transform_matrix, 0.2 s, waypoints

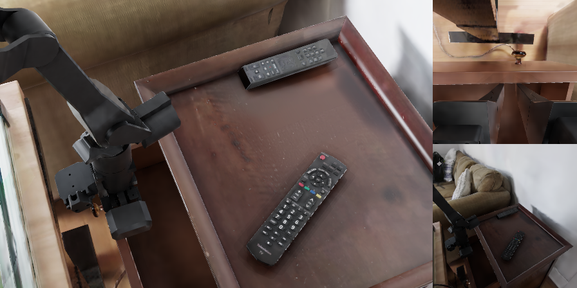R 218 88 206, -8 4 -100, -3 100 5, 16. Camera 236 -339 1013, 18 50 -85, 94 -34 0
matrix: -0.996 -0.032 -0.081 0.218 -0.036 0.998 0.043 0.088 0.079 0.046 -0.996 0.206; gripper: 0.016

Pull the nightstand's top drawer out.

matrix: -0.981 -0.027 -0.195 0.203 -0.036 0.998 0.043 0.085 0.193 0.049 -0.980 0.205
